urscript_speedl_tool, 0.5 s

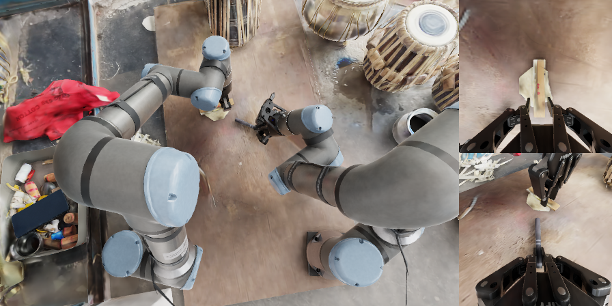R 78 946 345, -46 86 23, 43 -1 90, 13. L -51 944 446, 2 100 -6, -30 6 95, 42. Camera 968, -3 97 26, 100 3 0

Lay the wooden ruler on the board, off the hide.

speedl(in_tool([-0.003, -0.001, 0.006, 0.01, 0.00, 0.01]), a=5) # right
rq_move(255) # right
speedl(in_tool([0.000, 0.000, 0.005, 0.00, 0.00, 0.00]), a=5) # left
rq_move(133) # left
